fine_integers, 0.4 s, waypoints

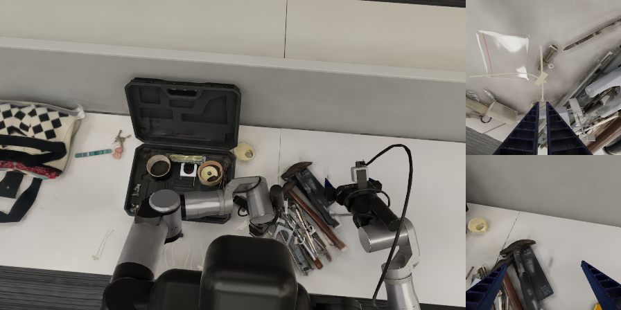R 427 -319 204, 75 22 -62, 26 -97 -3, 103. L 277 -107 35, -10 -15 -98, 83 -55 0, 11. Camera 49 2 1355, 35 2 -94, 8 -100 1
42720,-31903,20350,-26870,-3340,-12916,10340,27684,-10711,3451,26833,14416,-2368,1146

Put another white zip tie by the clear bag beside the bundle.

42720,-31903,20350,-26870,-3340,-12916,10340,27651,-10764,1014,26967,14348,-2217,1203
